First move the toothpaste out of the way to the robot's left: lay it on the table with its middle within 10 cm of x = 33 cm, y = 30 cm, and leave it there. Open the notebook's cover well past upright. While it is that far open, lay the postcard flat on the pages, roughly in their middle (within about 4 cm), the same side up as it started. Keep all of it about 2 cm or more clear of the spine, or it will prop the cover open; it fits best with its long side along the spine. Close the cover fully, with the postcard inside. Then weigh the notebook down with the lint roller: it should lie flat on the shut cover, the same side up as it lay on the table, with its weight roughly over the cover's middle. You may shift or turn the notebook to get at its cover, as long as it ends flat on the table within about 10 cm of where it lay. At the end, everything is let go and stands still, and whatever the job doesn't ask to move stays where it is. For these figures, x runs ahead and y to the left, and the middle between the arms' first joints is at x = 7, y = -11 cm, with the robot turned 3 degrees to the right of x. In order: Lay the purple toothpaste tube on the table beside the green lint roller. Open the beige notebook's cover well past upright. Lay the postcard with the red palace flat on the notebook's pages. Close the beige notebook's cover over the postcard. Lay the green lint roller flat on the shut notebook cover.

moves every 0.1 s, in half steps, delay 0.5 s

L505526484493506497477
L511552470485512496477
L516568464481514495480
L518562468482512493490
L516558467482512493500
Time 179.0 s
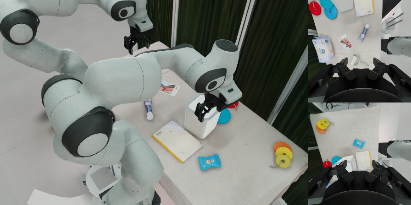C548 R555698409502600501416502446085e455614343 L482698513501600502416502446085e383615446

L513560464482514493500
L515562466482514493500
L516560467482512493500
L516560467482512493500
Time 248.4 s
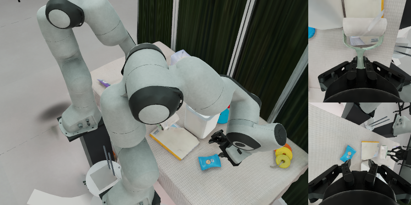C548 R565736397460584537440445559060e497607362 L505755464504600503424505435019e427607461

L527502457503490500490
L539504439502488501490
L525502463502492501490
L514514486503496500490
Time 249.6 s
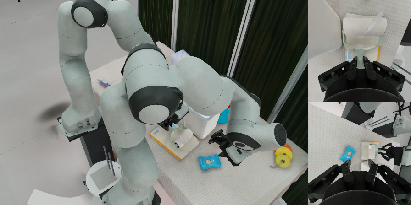C548 R565736397460584537440445559060e497607362 L520762442503600502434504425019e447613468

L500514500
L502512501
L502504501501498498527
L500498500503498500527
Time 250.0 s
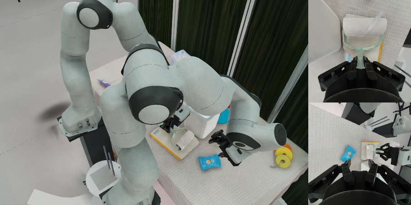C548 R565736397460584537440445559060e497607362 L521764441503600503434504425019e451615469

L500498500503500500527
L500498500503500500518
L499498502501500498509
hold
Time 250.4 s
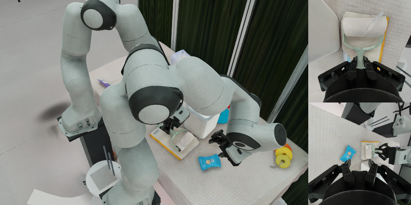C548 R565736397460584537440445559060e497607362 L521767441503600503435504424019e453617469

hold
hold
hold
hold
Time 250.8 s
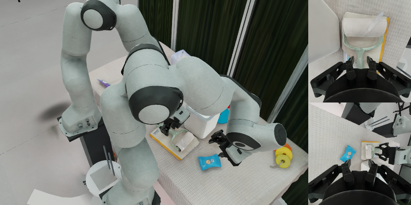C548 R565736397460584537440445559060e497607362 L521767441503600504435505424046e453617469

hold
hold
hold
hold
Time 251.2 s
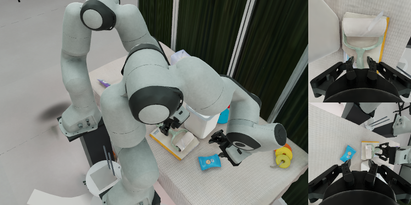C548 R565736397460584537440445559060e497607362 L521767441504600504435505424046e451616468

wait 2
L497462500
L493426502
L485402509502500501539
L481408510500500503539
L480418512497500503536
L479418519497502503527
L474418520499502502518
L475418518499500502509
L484454510
